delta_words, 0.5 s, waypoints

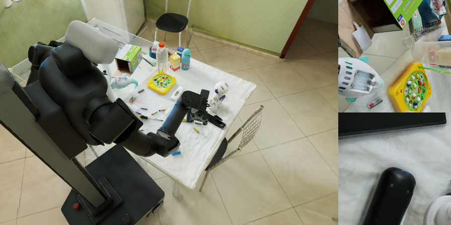R 186 1070 735, 9 95 30, 96 0 -29, 51. L -455 880 1052, 75 60 28, 36 -2 -93, 18. Camera 1090, 1 80 60, 100 -1 0

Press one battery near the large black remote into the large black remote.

R down 13 near 1 tipaway 0 open 1 L close 1
